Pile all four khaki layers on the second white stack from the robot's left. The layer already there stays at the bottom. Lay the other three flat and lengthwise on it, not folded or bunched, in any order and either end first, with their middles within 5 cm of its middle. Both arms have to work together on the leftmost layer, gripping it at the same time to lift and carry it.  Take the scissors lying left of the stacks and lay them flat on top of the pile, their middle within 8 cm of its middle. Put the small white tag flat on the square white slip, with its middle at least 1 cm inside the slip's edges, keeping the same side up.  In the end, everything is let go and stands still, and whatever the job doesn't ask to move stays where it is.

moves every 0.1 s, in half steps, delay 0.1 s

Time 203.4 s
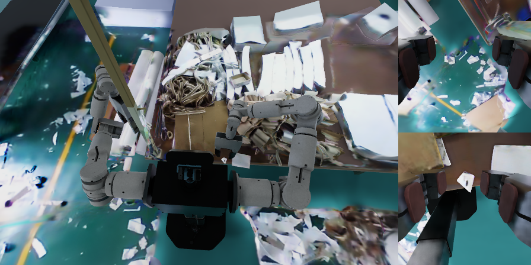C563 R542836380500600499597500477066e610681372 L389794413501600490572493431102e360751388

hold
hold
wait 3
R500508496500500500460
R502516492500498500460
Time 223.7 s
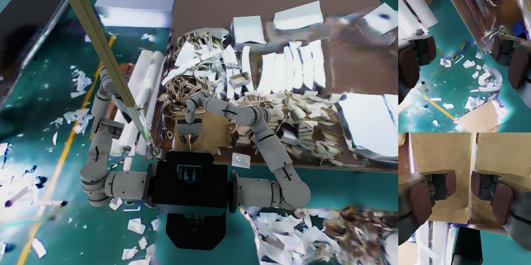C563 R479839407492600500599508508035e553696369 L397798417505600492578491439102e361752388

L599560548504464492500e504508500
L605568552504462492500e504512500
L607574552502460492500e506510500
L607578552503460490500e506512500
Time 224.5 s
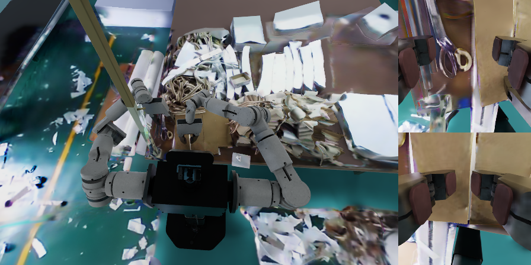C563 R479839407492600500599508508035e553696369 L443827440522597504597479492102e363756388

L559554522502480494500e506508500
L541540514502486494500e504508498
L522524507502492496500e500506498
L506510502e502500500
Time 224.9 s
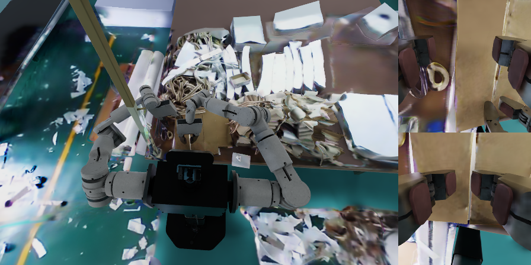C563 R479839407492600500599508508035e553696369 L454837444526596509596474506102e364758388

hold
hold
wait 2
R502504500 L498506500500500500460
R504506500 L498510500500500500460
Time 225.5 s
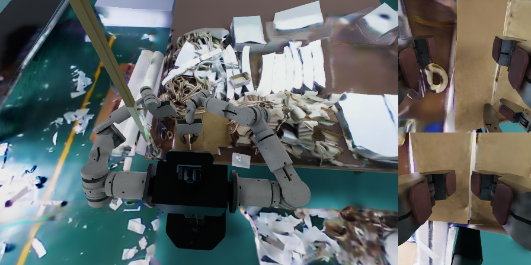C563 R479839407492600500599508508035e553696369 L455838445526596509596473507085e364759388

R506508500 L498514500498500500473
R506510500 L496518500498500500476e515530491
R502510500e513514511 L498516500500500500507e515536489
R502510500e511518513 L506516496
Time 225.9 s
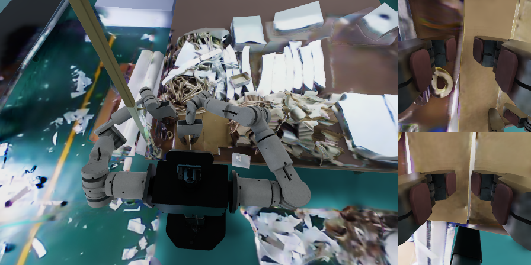C563 R480841406492600500599508509035e554696370 L452842445525596509596474507038e364762386

R496510496 L502514498
R498510500 L500512500
R500510500 L500510500
R500510500 L500510500e512520493
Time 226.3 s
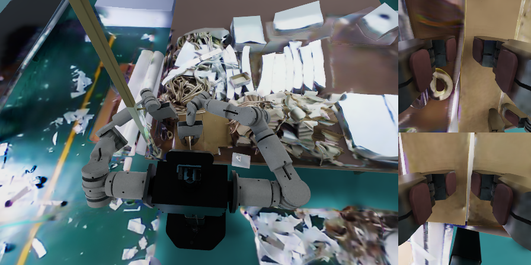C563 R480844405492600499599508509035e555699372 L453844445525596509596474507038e365765385

R500510500 L500510500e514522493
R500510500e509514510 L504510498
R502506500500500500489e511514509 L502506498500500500486
R496504496498500502489 L500504498500500500486
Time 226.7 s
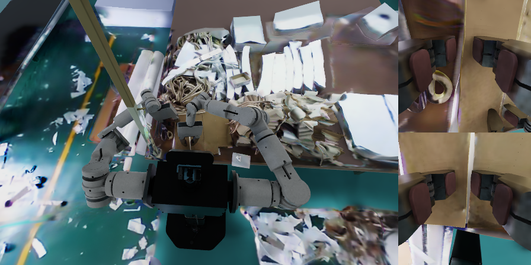C563 R480845405492600499599508508029e555701372 L453846445526596509596474507031e366768384

R509504512 L500506500
R504502504 L500506500
R502504500500500500491 L500506500500500500492
R500504502500500500490 L500506500500500500492
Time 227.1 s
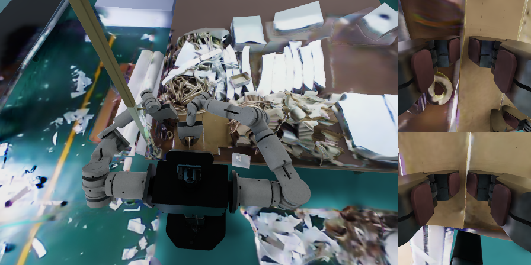C563 R479845406491600499599509508019e556702373 L453847445526596509596474507019e366768384

R500504502 L500506498e510512495
R500504500 L500504500e510512495
Re508512508 L504502500
Re509512510
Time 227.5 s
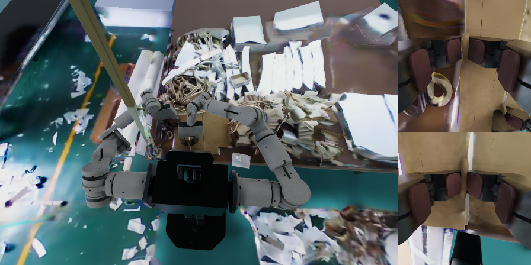C563 R480847406492600499599509508013e556702373 L453848445526596509596473507015e367770383

hold
hold
hold
hold
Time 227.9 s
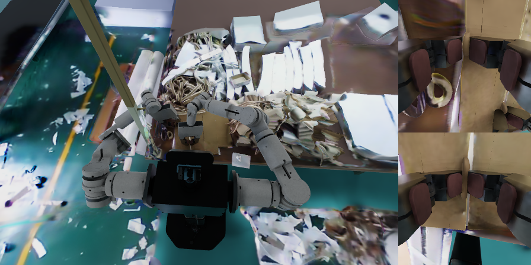C563 R480847406492600499599508508012e557703374 L454848445526596509596473507014e367770383

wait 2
R500494500 L500494498
R502488500 L500486498
R502476502 L504474500502500496500
R502466504 L504466500504500494500
R500464504 L502464500502500494500
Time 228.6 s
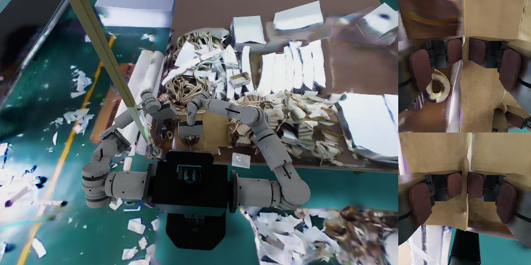C563 R481843406492600498599508509013e558701374 L455844444528596510596472507014e367769383

R500464504 L502464500502500496500
R500474502 L502472502
R500482502e510500505 L502480500502500498500
R502490502e508504506 L502488500
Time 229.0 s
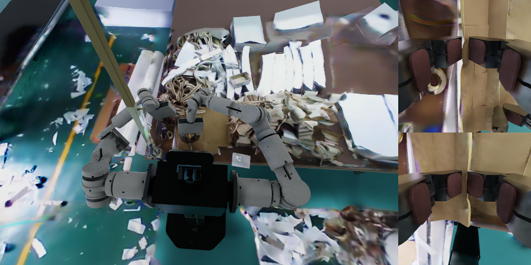C563 R481837407492600499599508508013e558698373 L455838444530595511595469506014e365768384

hold
hold
hold
hold
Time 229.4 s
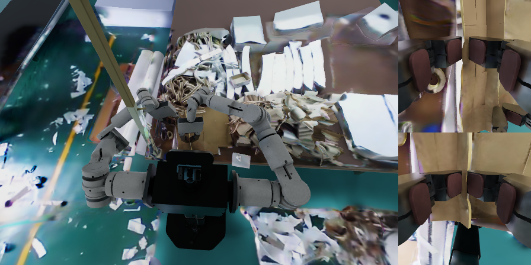C563 R481836407492600499599508508013e559698374 L455837444531595511595468506014e365768384

hold
R500494500 L500494500
R500486500 L502486500500500498500
R504476502 L504476502500500494500
R504468504 L506468500500500494500
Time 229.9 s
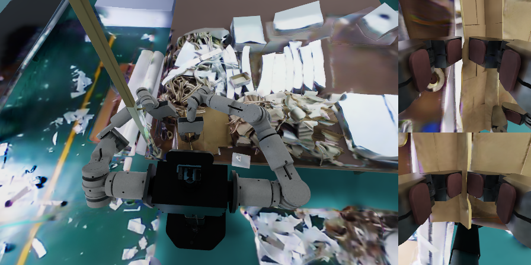C563 R481834407492600499599508508013e560697374 L456835444532594511594467506014e365767384

R506464504 L506464502500500494500
R506462504 L510462501500502494500
R508470504 L510472501500500494500
R508480504 L510480501500500492500
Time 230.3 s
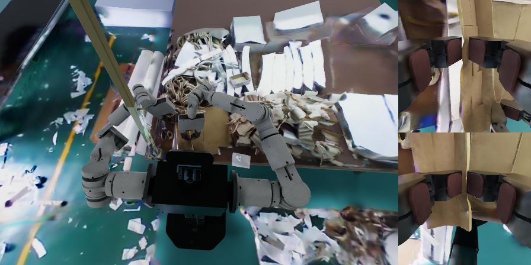C563 R482827408492600499599508508013e562693373 L457828444536593510593463506014e364765384

R514488503 L518488499502502492500
R520494503 L520496501502500492500
R528498504 L528498502499500490500
R536498504 L534498502499500488500
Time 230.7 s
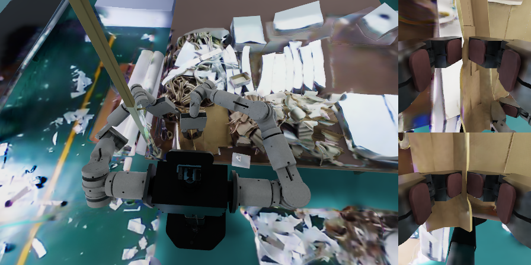C563 R486824408492600499599508508013e565690373 L461825444542590511590457506014e363767384

R538498504 L538498502501500488500
R538498504e541494510 L538500502501500490500e498510494
R536498504e537496508 L532502502502500492500e498506496
R530498502 L526502502502502492500
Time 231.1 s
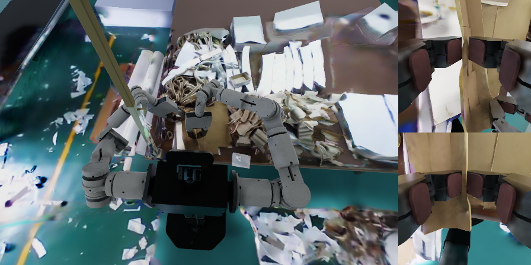C563 R494824409492600499599508508013e572688374 L469825445549586511586450506014e363770382

R526506500 L522508503500502494500
R520512501 L518512503500500494500
R518520501 L516520501
R518528499 L514530501502500496500
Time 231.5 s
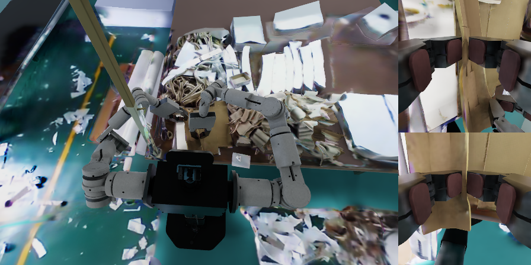C563 R498825409491600499599509508013e577688375 L473827446553584511584446505014e363772381

R514532499 L512532499
R510532499 L506534498
R506532498 L502532500
R504530498 L500532500
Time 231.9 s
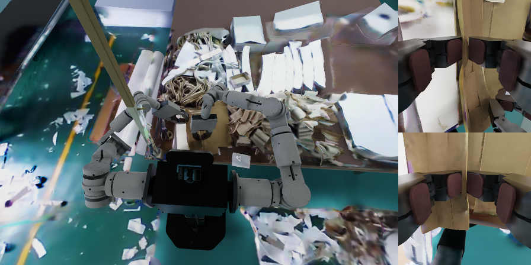C563 R501832409491600499599509508013e579690377 L475833446555583512583444504014e363776378

R502532498 L500532500
R502534496 L498534500
R502532496 L498532500500500502500
R502528498 L498528500
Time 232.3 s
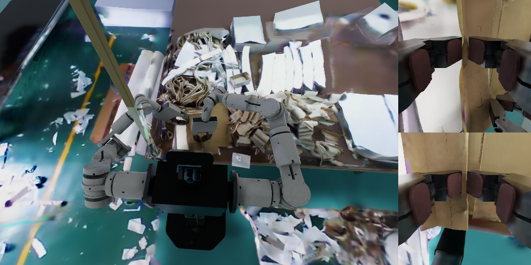C563 R502839409491600499599509508013e579694378 L475840447555583513583445505014e363779376

R500520498 L500520500500500502500
R500514498e504518508 L500514500
R500506498e506514506 L500506500
R498500496
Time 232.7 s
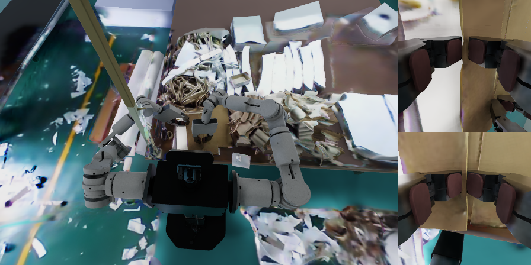C563 R502843409492600499599508508013e579697379 L474843447554583513584446504014e364780375

hold
hold
hold
hold
R500500500500500500522 L500498500500500500524
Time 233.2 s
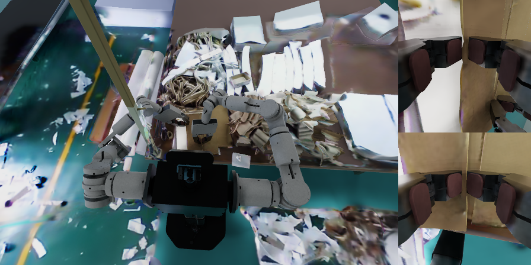C563 R502843408492600499599508508013e579698379 L474844447554584513584446504014e364780375

R500498502500500500522 L500496500500500500524
R500494500500500500505 L496494500500500500508
R500490500 L494492500
R500474504 L490484501
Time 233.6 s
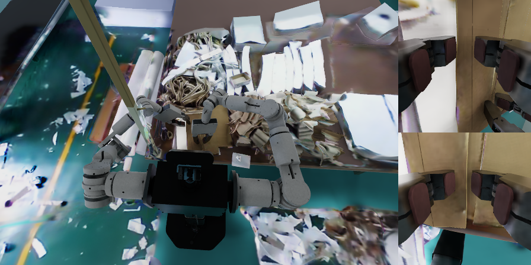C563 R502842409492600499599508508035e579697379 L475843447554583513583445505037e363780375

R500462508 L486476499
R499460514 L478466499
R499462516 L470460500
R501480524 L464460500
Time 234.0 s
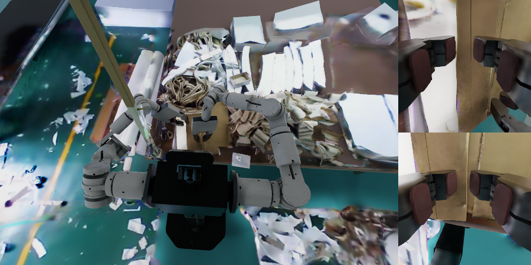C563 R502835409492600499599508509030e580694378 L472837446554583512583445504038e361778376

R504498532 L462462500
R509504544504502500500 L452466499500500504540
R511506551506502500505 L446470497500502506540
R513508557504502500505 L434468496501504510536
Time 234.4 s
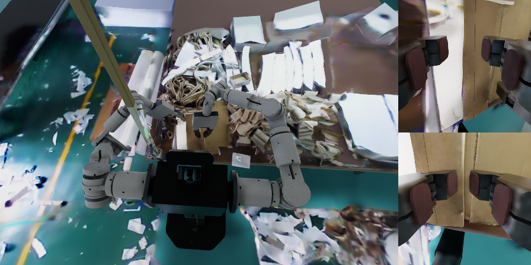C563 R504833418492600500599508507031e580695379 L462830445553584511584447504071e356773377

R514510559504502500500 L420468495499504514524
R513510555504502498500 L414468495499506518507e467440514
R511510549504502498500 L411468493499508520500e469438516
R506512534 L412470495499508520500
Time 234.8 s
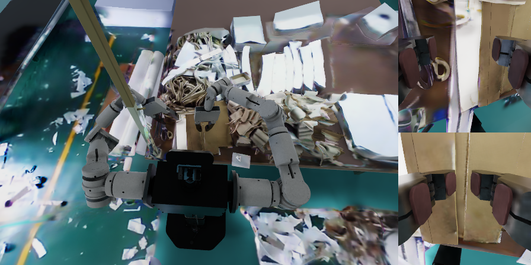C563 R507835431492600504600508506034e578700380 L446823443543590509590456500102e350763379

R505512522502500500500 L416472495499508520500
R503512510 L426476494501506518500
R502514502 L436480496501504514500
R500512500 L454488495499504510500
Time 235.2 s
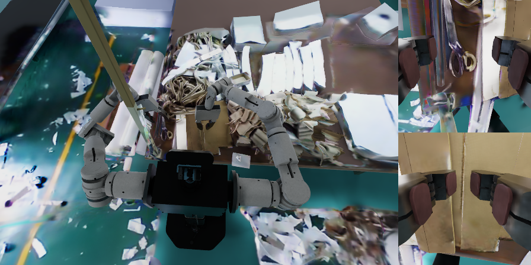C563 R508838435492600505600507506033e577702381 L428818442531595506595470495102e346753382

R500510498 L472490500498504508500
R500506498 L488494501
hold
hold
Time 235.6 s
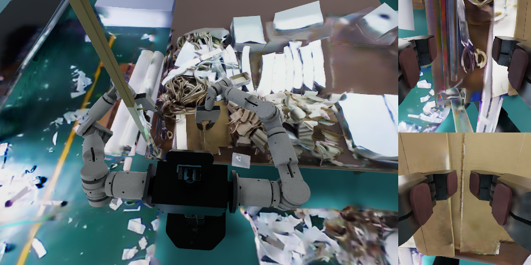C563 R508839435492600505600507506030e577703381 L422817441526596505597475494102e346750383

hold
R502506500
R504512500
R504516500
R504520500
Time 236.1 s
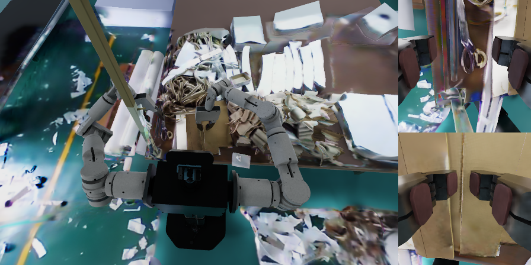C563 R508841435492600505600507506031e577704381 L422817441526596505596475493102e346750383

R502518500
R500514500
R500510500
R500508500
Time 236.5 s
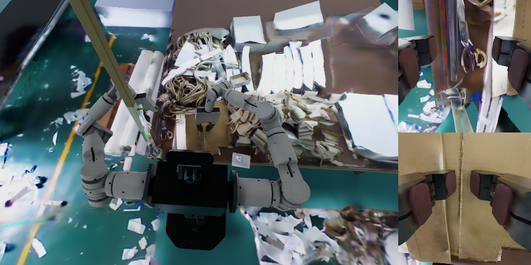C563 R508844435492600505600507506033e577706381 L422817441526596505596475493102e346750383

R500506500500500500491
R500504498500500500492
R500504498
R502504500
